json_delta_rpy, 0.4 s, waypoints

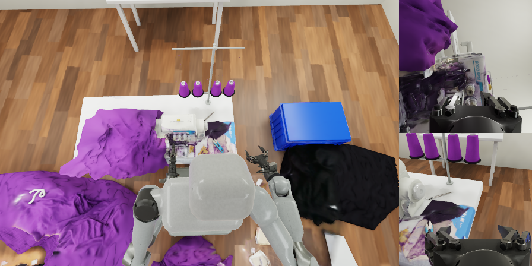R 289 -329 213, 77 22 -60, 27 -96 0, 89. L 327 163 185, 100 -3 -1, 1 -14 99, 34. Camera 11 18 1403, 31 -2 -95, -3 -100 1

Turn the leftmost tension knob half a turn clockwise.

{"left": {"position": {"x": 3.1, "y": -6.8, "z": -5.3}, "rotation": {"roll": -8.0, "pitch": -0.2, "yaw": 1.8}}}
